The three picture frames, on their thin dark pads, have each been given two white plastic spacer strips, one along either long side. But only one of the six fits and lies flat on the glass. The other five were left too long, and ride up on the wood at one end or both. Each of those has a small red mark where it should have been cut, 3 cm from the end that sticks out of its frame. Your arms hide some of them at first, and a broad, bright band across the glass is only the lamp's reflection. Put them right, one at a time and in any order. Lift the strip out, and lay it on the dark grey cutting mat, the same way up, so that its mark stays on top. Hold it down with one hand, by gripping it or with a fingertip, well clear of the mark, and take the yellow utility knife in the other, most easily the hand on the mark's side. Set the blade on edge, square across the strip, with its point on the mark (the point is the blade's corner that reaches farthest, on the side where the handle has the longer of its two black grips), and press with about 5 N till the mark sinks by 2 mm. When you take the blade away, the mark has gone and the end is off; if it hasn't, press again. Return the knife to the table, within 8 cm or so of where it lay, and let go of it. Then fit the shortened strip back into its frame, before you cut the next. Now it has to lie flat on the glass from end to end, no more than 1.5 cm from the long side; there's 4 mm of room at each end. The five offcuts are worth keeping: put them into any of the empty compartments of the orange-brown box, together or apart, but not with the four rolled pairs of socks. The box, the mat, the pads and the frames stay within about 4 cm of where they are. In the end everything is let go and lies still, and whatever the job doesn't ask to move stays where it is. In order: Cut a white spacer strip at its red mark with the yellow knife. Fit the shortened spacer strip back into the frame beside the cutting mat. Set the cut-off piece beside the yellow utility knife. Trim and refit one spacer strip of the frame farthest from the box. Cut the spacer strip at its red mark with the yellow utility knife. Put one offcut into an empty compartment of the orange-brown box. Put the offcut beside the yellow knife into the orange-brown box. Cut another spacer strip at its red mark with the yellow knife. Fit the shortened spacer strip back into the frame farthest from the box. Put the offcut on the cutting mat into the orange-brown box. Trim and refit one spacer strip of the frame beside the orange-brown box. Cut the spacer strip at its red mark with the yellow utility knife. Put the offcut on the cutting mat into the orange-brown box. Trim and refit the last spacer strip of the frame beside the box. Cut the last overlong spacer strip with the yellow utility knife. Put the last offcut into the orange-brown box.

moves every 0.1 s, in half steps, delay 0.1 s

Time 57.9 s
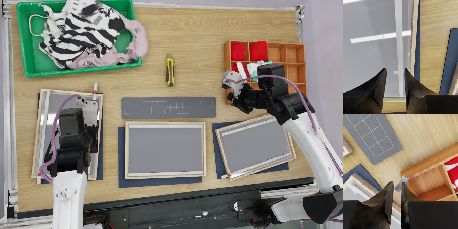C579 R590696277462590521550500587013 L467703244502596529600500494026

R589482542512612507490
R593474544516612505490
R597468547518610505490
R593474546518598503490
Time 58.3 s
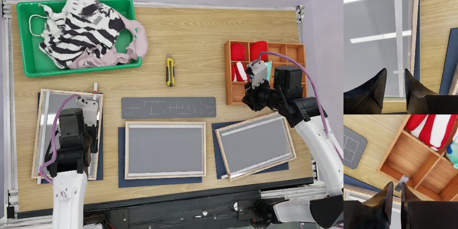C579 R604696282477590537586501551013 L467703244502596529600500494026

R589484542516586503490
R574506537514568501490
R562524534512552501490
R540550529510534499490
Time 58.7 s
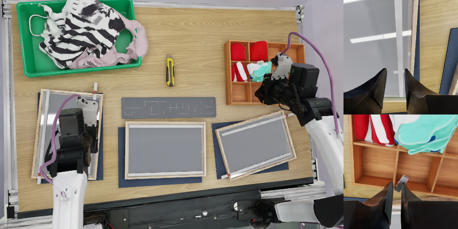C579 R616695287492588547599501516013 L467703244502596529600500494026

R526574524508522499490
R515580519506514498490
R511570517506510498490
R509542521508510499490
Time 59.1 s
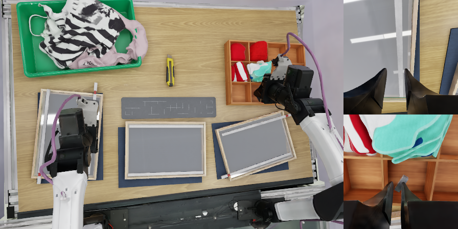C579 R619705288495588547600501508013 L467703244502596529600500494026

R509524519510508499490
R509514515508508499514
R509512509506508498512
R510512505504508498511
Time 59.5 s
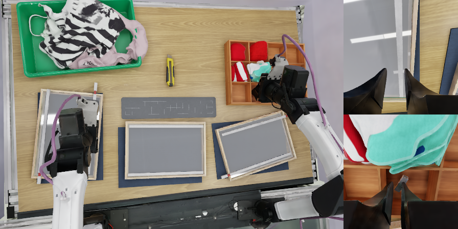C579 R619708290495587549600501507018 L467703244502596529600500494026

R508512503504508498500
R508512503504508498500
R508512501502508498500
R508508501502506498500
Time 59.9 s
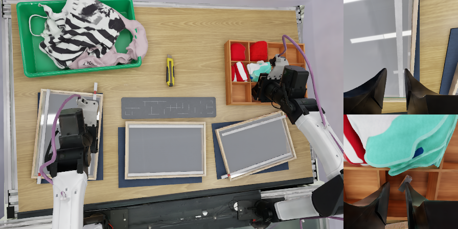C579 R620709290496587550600501506024 L467703244502596529600500494026

R506504504
R504496502
R502488500
R500470496
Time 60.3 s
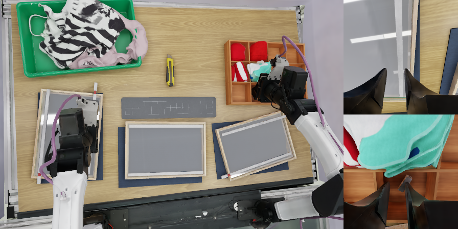C579 R620709291498586551600500504024 L467703244502596529600500494026

R500454494
R497428492
R494400494
R478382500508500499500
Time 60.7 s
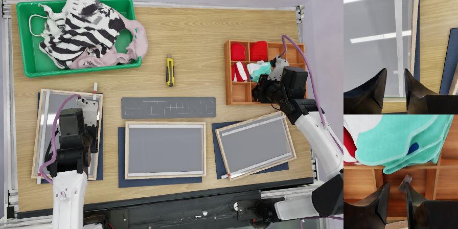C579 R621708289498588548600500504024 L467703244502596529600500494026

R462376501512498497500
R432394501514498495500
R404416503517496493500
R375438510519498493524
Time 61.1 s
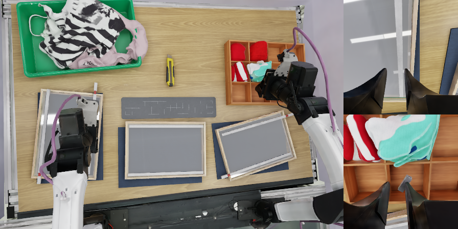C579 R617696292500585553600498502024 L467703244502596529600500494026

R363448517525500492524
R360450528530504494518
R359458538534506494500
R360470547536508498500
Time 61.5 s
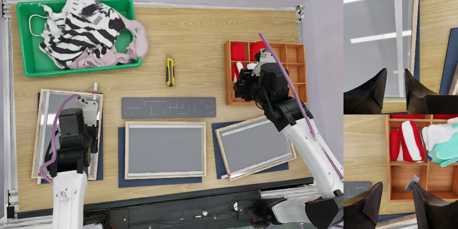C579 R595692292501580560600494506048 L467703244502596529600500494026

R360476547536508500500
R359474546538508505500
R356470548540508507500
R354474548539508511500
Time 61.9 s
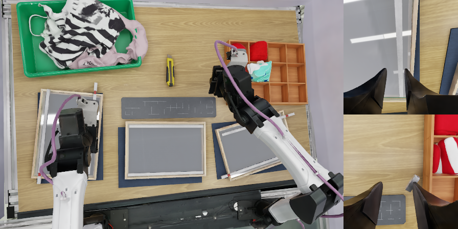C579 R574693297503572570600492504048 L467703244502596529600500494026

R355480546537508513500
R363496543533508512500
R369506539529506512500
R392516533525506510500
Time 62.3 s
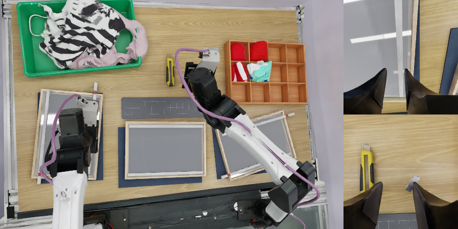C579 R552696303501561579600496502048 L467703244502596529600500494026

R408522526521504509500
R435516518516504507500
R451506515514504507500
R465492512512502505500
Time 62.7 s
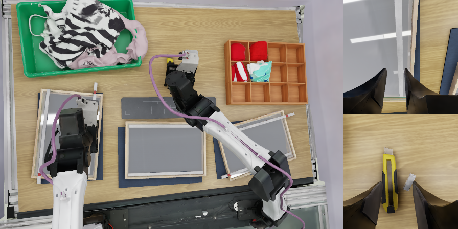C579 R541706306501557582600498501048 L467703244502596529600500494026

R473482508510502505500
R476476504510500505500
R478472502508500503500
R478474502508498503500
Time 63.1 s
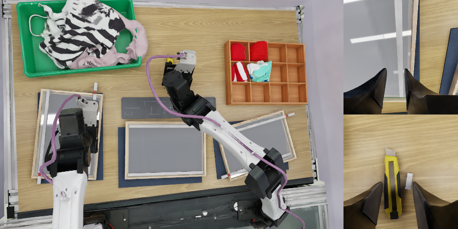C579 R540707307501555583600499499048 L467703244502596529600500494026

R480476501506498502500
R478476500506498502500
R480478499
R486484499
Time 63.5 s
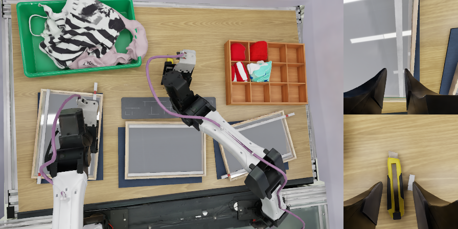C579 R538706307501554584600500499048 L467703244502596529600500494026

R496496498
hold
R506502502
R506502502
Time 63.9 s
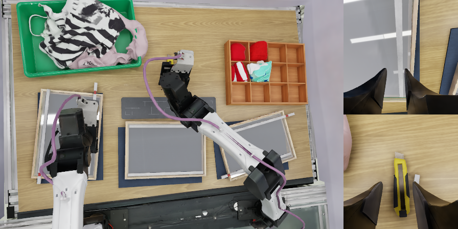C579 R536704307500552585600501500048 L467703244502596529600500494026

R504502500
R504502500
R504502500
R504502500
R504502500
R504502500
hold
R504510500 L500508500
R504518498500498498500 L500516502
R504524498 L500522500
R502530496 L502526500
R502532496 L500526500
R502534496 L500528500
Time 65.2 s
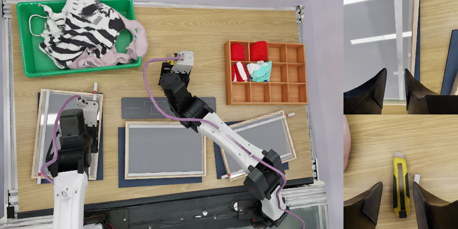C579 R536705307500552585600501500048 L467705244501595530600501494026

R502534496 L500528500
R502536496 L500528498
R502536496 L500528498
R502530496 L500524498
